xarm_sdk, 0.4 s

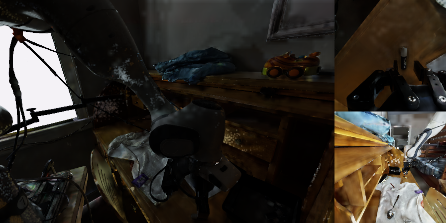R 533 -152 51, -2 0 -100, 48 88 -1, 30. Camera 357 -394 490, 32 88 -35, 93 -36 -6
arm.set_servo_cartesian([533.1, -152.0, 51.2, -179.4, -0.8, 151.5])
arm.set_gripper_position(311)

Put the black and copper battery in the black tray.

arm.set_servo_cartesian([531.5, -150.6, 25.9, -180.0, 0.2, 152.9])
arm.set_gripper_position(309)
